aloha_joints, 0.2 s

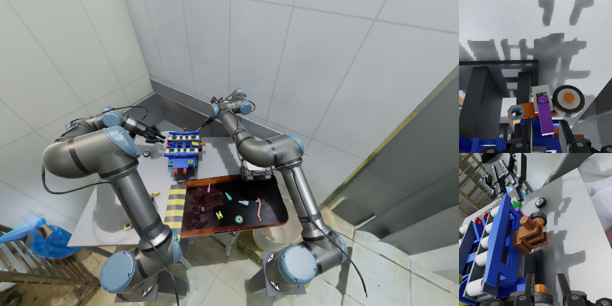R joints -70 -153 -33 -90 148 -60, 775 70 173, -32 79 -53, 86 0 -52, 24. L joints -62 -126 -76 -96 48 -51, 682 310 145, 1 -74 -67, 100 1 0, 30. Camera -92 -51 951, 63 -4 -77, -4 -100 2
[-1.085, -2.206, -1.330, -1.678, 0.839, -0.897, 0.34, -1.228, -2.675, -0.575, -1.579, 2.575, -1.044, 0.28]

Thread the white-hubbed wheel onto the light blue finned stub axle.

[-1.083, -2.203, -1.325, -1.679, 0.849, -0.890, 0.34, -1.228, -2.675, -0.575, -1.579, 2.575, -1.044, 0.27]
